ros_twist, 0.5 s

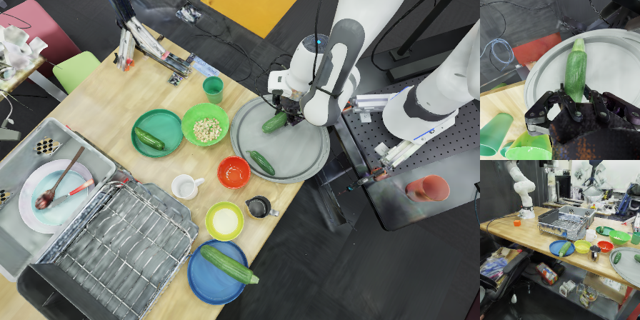R 341 -164 23, 10 4 -99, -30 95 1, 49. Camera 615 165 854, -9 -27 -96, -94 33 0

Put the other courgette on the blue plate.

twist: {linear: {x: 0.000, y: -0.001, z: 0.032}, angular: {x: 0.00, y: 0.00, z: 0.01}}
gripper: {position: 0.043}
